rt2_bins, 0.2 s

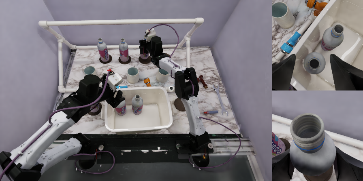R 662 -52 137, 92 35 -19, 36 -93 0, 64. L 227 102 234, 56 -69 -46, -78 -62 -1, 69. Camera -112 25 855, 49 -1 -87, -2 -100 0

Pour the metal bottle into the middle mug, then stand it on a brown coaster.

0 128 128 121 127 128 128 96 129 128 108 128 128 128 99
